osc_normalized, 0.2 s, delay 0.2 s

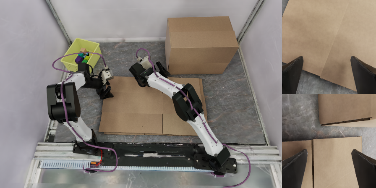R 444 -18 64, 76 -43 -49, 5 -71 70, 78. L 330 275 51, 32 -70 -64, -90 -44 3, 82. Camera -166 -6 977, 46 10 -88, 13 -99 -4

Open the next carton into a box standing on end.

[0.000, -0.043, 0.070, 0.007, 0.009, 0.006, -0.82, 0.000, 0.000, 0.000, 0.000, 0.000, 0.000, -0.94]
